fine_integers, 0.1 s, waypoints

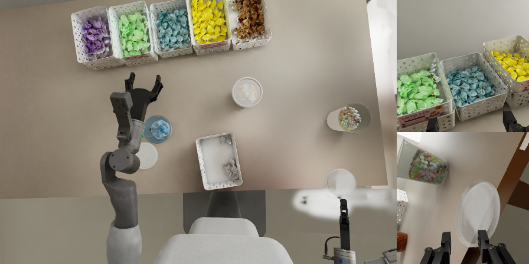R 72 -393 43, 95 -11 -29, -31 -44 -84, 31. L 470 227 191, 96 -13 -27, -13 -99 2, 72. Camera 296 -3 860, 2 11 -99, 0 -99 -11
7234,-39278,4338,-17876,12110,-14252,3058,46989,22733,19113,24272,-1405,18427,7240

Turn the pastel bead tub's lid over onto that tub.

6579,-38923,4013,-17366,12368,-13963,2988,46989,22734,19113,24272,-1405,18427,7240
